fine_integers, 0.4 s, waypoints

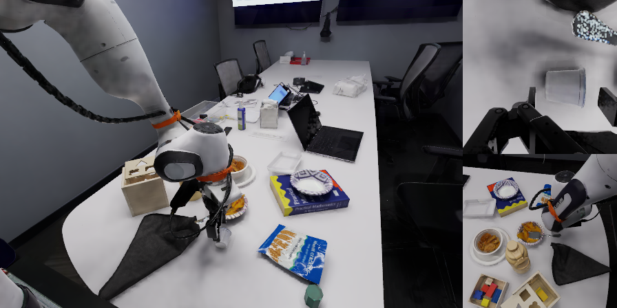R 426 -140 63, -2 0 -100, 98 20 -2, 68. Camera 22 -399 620, 77 38 -52, 41 -91 -6
42636,-14023,6258,-19771,-24198,117,6768

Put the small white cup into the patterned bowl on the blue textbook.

42898,-14281,2090,-19772,-24357,-7,6763
